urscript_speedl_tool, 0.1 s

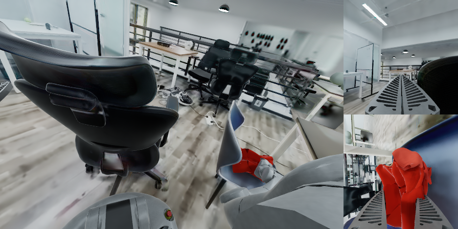R 704 639 581, 48 54 69, -31 84 -45, 81. L -505 270 438, 14 -23 96, 99 0 -14, 0. Base. Head -22 35. Camera 1174, 10 53 84, 98 -19 0

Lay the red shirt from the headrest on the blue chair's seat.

speedl(in_tool([0.000, 0.000, 0.000, 0.00, 0.00, 0.00]), a=5) # right
rq_move(77) # right
speedl(in_tool([-0.007, 0.020, 0.052, 0.02, -0.03, -0.01]), a=5) # left
rq_move(255) # left
set_base([0.000, 0.000, 0.00])
set_head([0.00, 0.00])
